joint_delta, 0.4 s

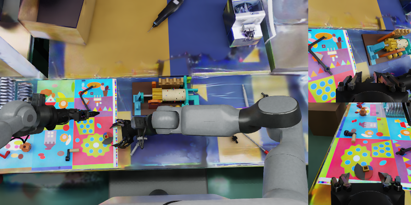R joints -6 67 -78 88 44 -16 -14, 294 192 33, -8 70 -70, 99 11 0, 73. L joints 135 16 -60 -102 -107 22 17, 370 242 152, 23 -62 -75, -24 -78 57, 31. Camera 136 23 1135, 26 -1 -96, -3 -100 0

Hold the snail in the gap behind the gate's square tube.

R485528498467497506504499 L500500500500500500500501
